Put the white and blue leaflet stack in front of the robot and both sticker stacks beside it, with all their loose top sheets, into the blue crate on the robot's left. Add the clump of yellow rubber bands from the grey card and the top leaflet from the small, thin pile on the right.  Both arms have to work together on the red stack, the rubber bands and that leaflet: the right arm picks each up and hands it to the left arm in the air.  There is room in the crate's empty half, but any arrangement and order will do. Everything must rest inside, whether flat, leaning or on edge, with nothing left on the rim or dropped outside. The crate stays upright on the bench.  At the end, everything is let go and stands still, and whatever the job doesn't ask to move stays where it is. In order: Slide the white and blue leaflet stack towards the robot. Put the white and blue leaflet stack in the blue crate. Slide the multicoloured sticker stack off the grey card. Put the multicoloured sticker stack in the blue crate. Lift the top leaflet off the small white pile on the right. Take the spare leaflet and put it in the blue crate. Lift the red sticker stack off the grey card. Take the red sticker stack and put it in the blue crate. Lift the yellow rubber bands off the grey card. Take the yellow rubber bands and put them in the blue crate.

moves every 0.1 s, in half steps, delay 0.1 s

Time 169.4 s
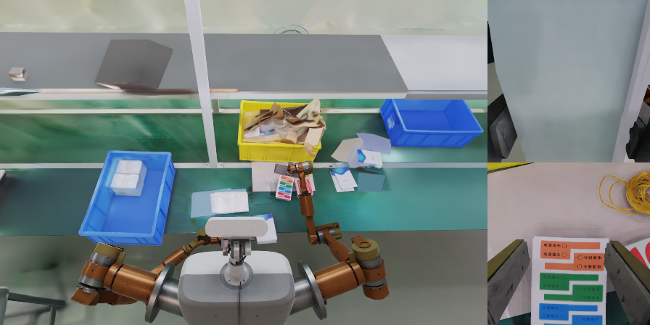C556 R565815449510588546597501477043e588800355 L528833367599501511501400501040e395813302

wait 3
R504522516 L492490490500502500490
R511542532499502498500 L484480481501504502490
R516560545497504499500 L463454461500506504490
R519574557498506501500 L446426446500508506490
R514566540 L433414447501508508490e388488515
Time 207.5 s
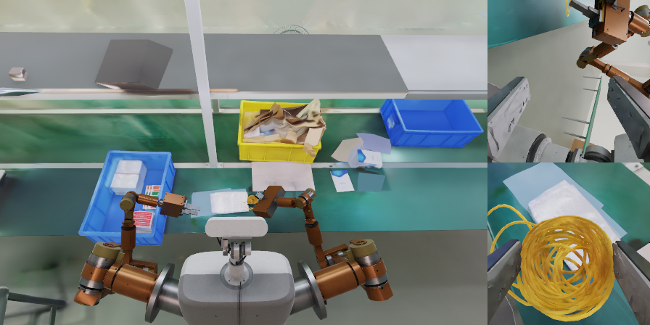C556 R508796395432566532546504589049e595811331 L453779376594533493533406498047e380812319

R393472422507470506490
R393472422505468507490
R391470434504472505490
R391468445504476505490
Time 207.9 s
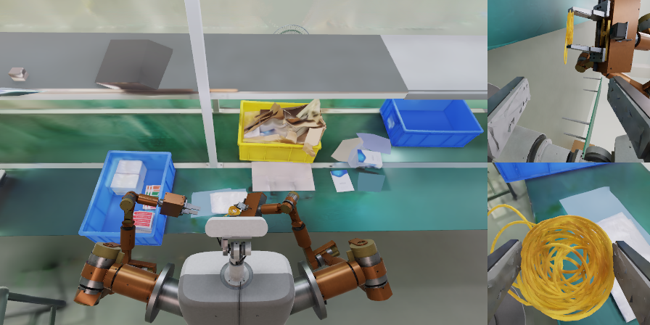C556 R485790379424562518525502597049e583809332 L452779376594533493533406498047e379812319

R396466467504482505490
R401466484503490503490
R429472494
R454480499e473482528
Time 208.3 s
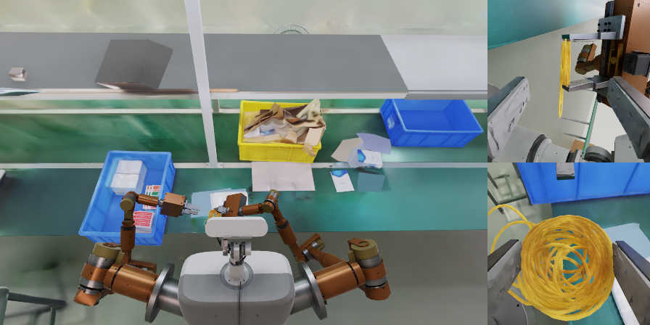C556 R466784374421560512515500599049e571805336 L453779376594533493533406498047e379812319

R477490501e492490523
R494496502 Le490498497
Le490498497
hold
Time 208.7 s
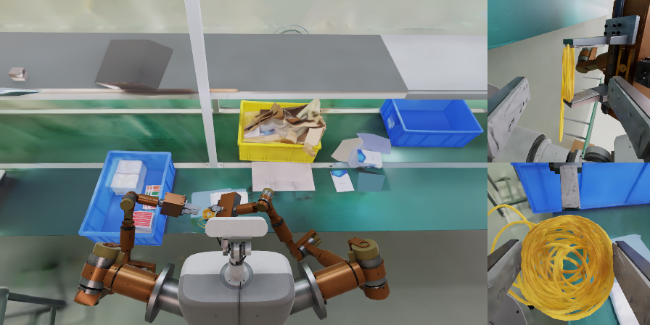C556 R463782374421560513516500599049e568803338 L452779376594533493533406498047e378812319

hold
hold
L510504498
L519508499
L537512496499502498500
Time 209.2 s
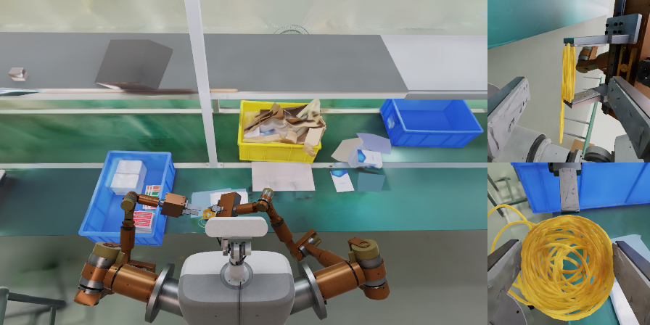C556 R463782374421560513516500599049e568803338 L454779376594533493533406498047e379812319

L552518496
L543514495
L529508497
L514504498500500500460
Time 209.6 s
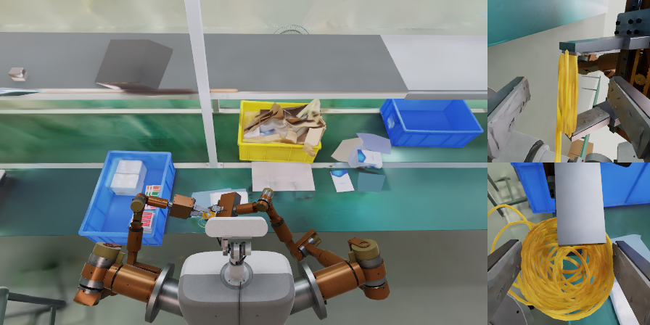C556 R463782374421560513516500599049e568803338 L462782375594532492532405498047e384813317

L504502499500500500460
L500500500500500500474
L500500500500500500492
hold
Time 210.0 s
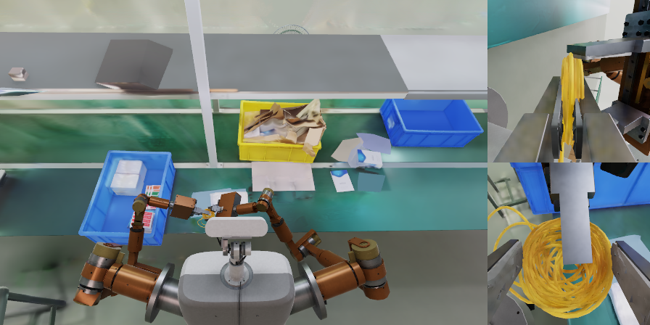C556 R463782374421559513516500599049e568803338 L463783375594533492533406498003e385813316

hold
hold
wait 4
R500500500500498500524
R500500500500498500524
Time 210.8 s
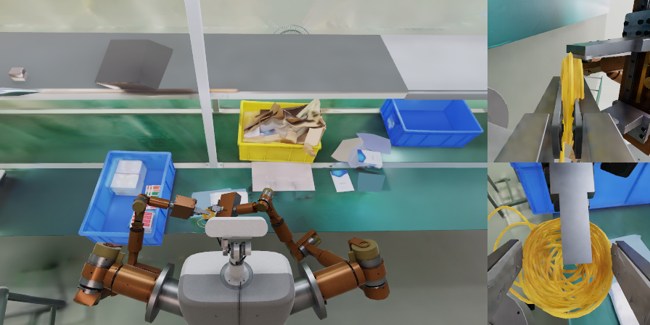C556 R463782374421559512515500599056e568803338 L463783375594533492533406498003e385813316

R500500500500500500516
hold
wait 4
R514496498 L484494502500498500498
R528492495 L467490505501494497498
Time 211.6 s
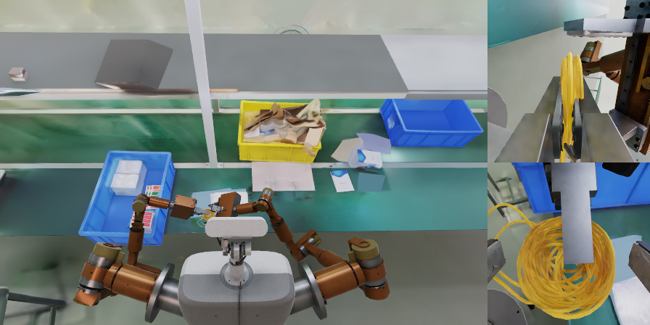C556 R463782374421560512515500599073e569803339 L463783375594532492532405498003e384813316

R559484491 L430484513501490497498
R584476490 L399478522500486500498
R592482504 L379478536500484504498
R589488518 L372480545499484509498
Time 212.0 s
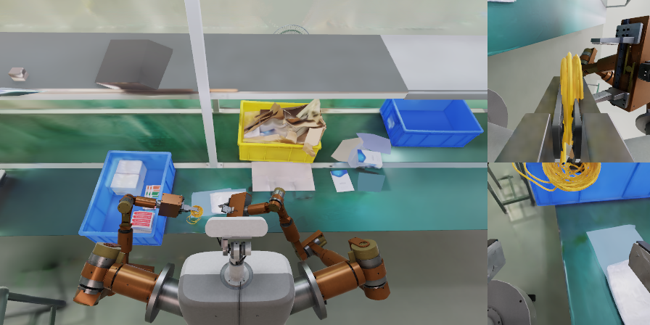C556 R479778372420559512514500599073e576805340 L443779379595532501532405500003e373811317

R565494523 L371484554499482513498
R541498520 L371490559500484515498
R518500512 L374496555499484518498
R506502504 L370500552497484520498
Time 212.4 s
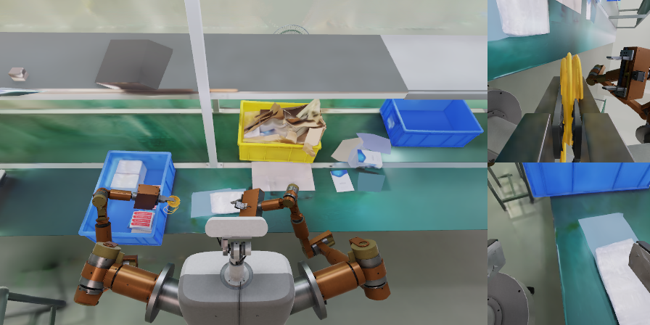C556 R489777377421560513515500599073e582805342 L416777391590543512542410506003e355805322

Re487502490 L372512547496484523498
Re485502489 L369522544497484525498e440466516
L387548541495484526498e461478505
L406568540493484526498
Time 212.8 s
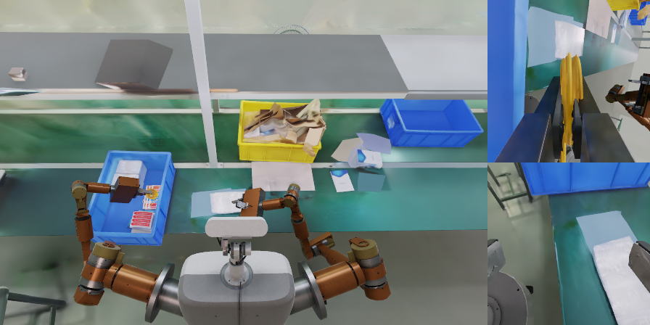C556 R490778377421560512515500599073e581806341 L389782401579558522556419515003e343798325

L437596536493488525498
L462620535493490525498
L489620526491494521498
L503612518493496516498e536524488
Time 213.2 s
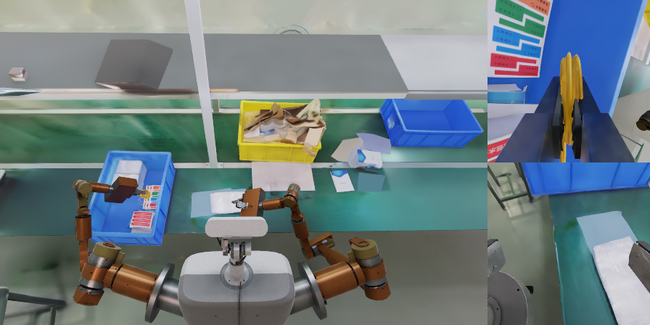C556 R490778377421560512515500599073e581806341 L380805409565573523568431524003e342799322

L509590511496498510498e537522489
L512572508495500509498
L509546505498500505498
L505526502500500504498
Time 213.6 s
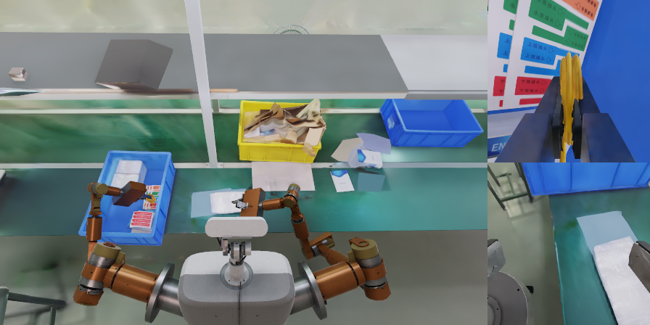C556 R490778377421560512515500599073e581806341 L381819411560577522572436526003e346802321

Re491500495 L502512499
Re491500495
hold
hold
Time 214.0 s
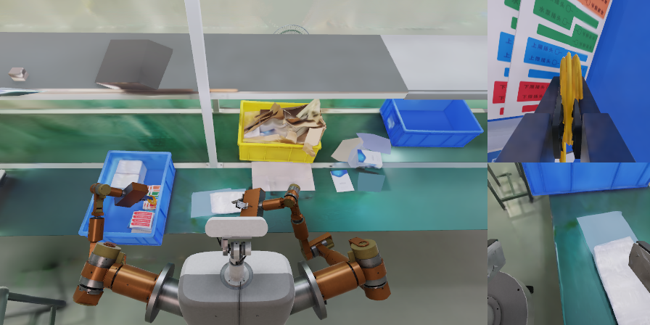C556 R490778377421560512515500599073e581806340 L382822410559578521573437526003e347802320

hold
L500504500499500498530
L500506500499500498530
L487504499499500503513
L476500499499500507500
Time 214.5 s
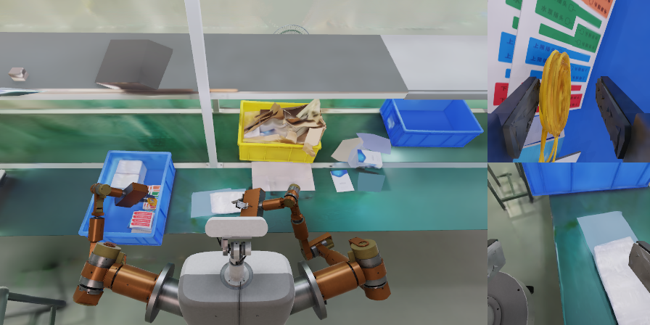C556 R490778377421560512515500599073e580806340 L382823410559578521573437526032e346801320

L460486497496500510500
L446472494495500515500
L462430487499502507500
L487396479500504496500
